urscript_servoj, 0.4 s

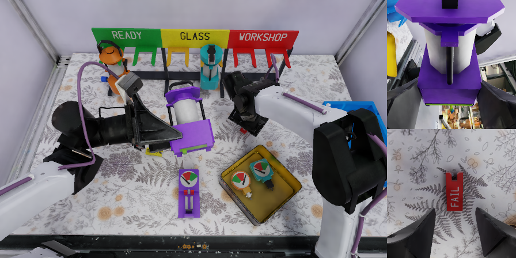R joints 24 121 89 -44 27 60, 417 -168 38, 39 -32 -86, -63 -78 1, 52. L joints -22 78 37 49 58 -83, 243 41 285, 19 -98 8, -27 3 96, 68. Camera 14 7 708, 50 0 -87, 1 -100 1
servoj([0.4209, 2.1117, 1.5518, -0.7722, 0.4728, 1.0496]) # right
rq_move(122) # right
servoj([-0.3797, 1.3562, 0.6538, 0.8556, 1.0159, -1.4446]) # left
rq_move(80) # left

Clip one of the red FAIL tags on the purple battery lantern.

servoj([0.4015, 2.1444, 1.5348, -0.7104, 0.4597, 1.0386]) # right
rq_move(187) # left
